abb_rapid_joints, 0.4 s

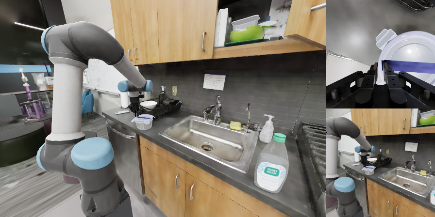R joints -150 -72 103 -121 -90 6, 421 401 225, 0 0 -100, 42 -91 0, 11. Camera -72 -413 568, 67 68 -31, 70 -71 -3
MoveAbsJ [-149.7,-72.2,103.1,-120.7,-90.1,5.6], vmax, fine, tool0;
g_MoveTo 10.9;

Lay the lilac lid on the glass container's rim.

MoveAbsJ [-149.7,-71.8,103.5,-121.5,-90.1,5.5], vmax, fine, tool0;
g_MoveTo 0.0;
